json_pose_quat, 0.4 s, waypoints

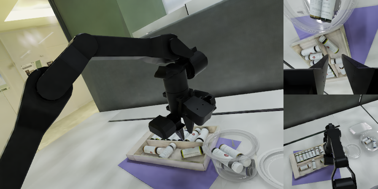R 465 -112 95, 11 19 -98, -92 39 -2, 29. Camera 74 -336 359, 75 61 -25, 51 -78 -37
{"arm": {"position": [0.465, -0.112, 0.095], "rotation": [0.096, -0.550, 0.828, 0.049], "gripper": 0.029}}

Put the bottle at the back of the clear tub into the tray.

{"arm": {"position": [0.452, -0.221, 0.115], "rotation": [0.051, -0.415, 0.908, -0.033], "gripper": 0.030}}
